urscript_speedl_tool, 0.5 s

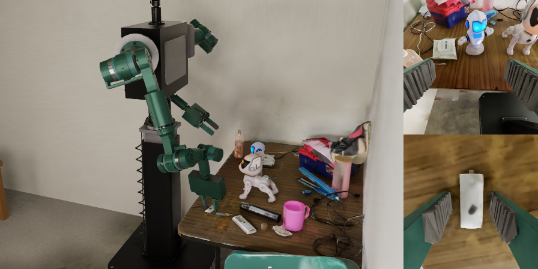R 39 920 1621, 14 97 22, 85 0 -52, 44. L 61 724 2058, 78 58 -25, -30 0 -95, 80. Base. Camera 936, 0 34 94, 100 0 0

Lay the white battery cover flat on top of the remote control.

speedl(in_tool([0.001, 0.000, -0.001, 0.00, 0.00, 0.00]), a=5) # right
rq_move(210) # right
speedl(in_tool([0.000, 0.000, 0.000, 0.00, 0.00, 0.00]), a=5) # left
rq_move(0) # left
set_base([0.000, 0.000, 0.000])
